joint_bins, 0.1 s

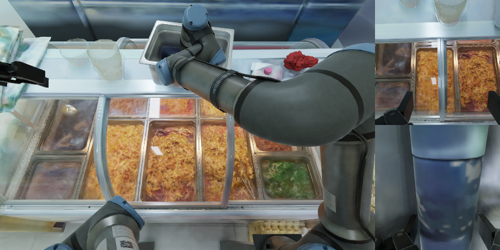R joints -57 -128 -78 -37 80 128, 783 7 42, 46 9 -88, -88 16 -44, 73. L joints -46 -55 -110 -85 71 41, 376 365 323, 46 1 -89, -1 -100 -1, 87. Camera 72 3 665, 49 0 -87, 0 -100 0

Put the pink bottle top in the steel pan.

128 128 128 128 128 128 213 128 128 128 128 128 128 253
